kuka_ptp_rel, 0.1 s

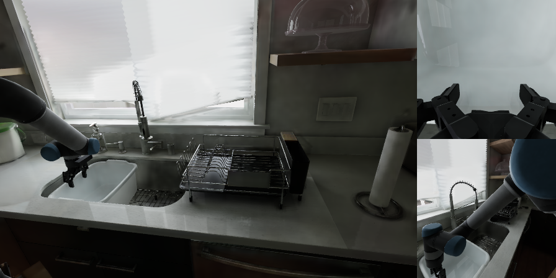R joints -140 -45 91 -138 -84 104, 423 555 186, -4 9 -99, -90 -43 -1, 85. Camera 92 -604 792, 73 56 -38, 59 -81 -5

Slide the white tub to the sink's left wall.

PTP_REL {A1 0.11, A2 0.05, A3 -0.12, A4 0.06, A5 0.00, A6 0.10}
